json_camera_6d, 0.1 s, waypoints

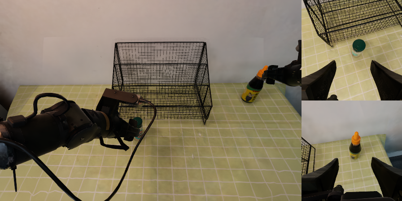R 410 -76 531, 14 -6 99, 99 10 -13, 66. L -84 76 485, 22 17 96, 95 21 -25, 66. Camera 546, -2 -69 -73
{"right": {"position": [0.410, -0.076, 0.531], "rotation": [0.090, -0.993, -0.073, 0.986, 0.099, -0.133], "gripper": 0.066}, "left": {"position": [-0.084, 0.076, 0.485], "rotation": [0.241, -0.963, 0.121, 0.946, 0.206, -0.251], "gripper": 0.066}}

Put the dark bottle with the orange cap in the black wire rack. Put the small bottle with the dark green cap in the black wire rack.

{"right": {"position": [0.417, -0.090, 0.545], "rotation": [0.115, -0.993, -0.031, 0.983, 0.118, -0.139], "gripper": 0.066}, "left": {"position": [-0.070, 0.071, 0.495], "rotation": [0.241, -0.957, 0.161, 0.952, 0.201, -0.229], "gripper": 0.066}}
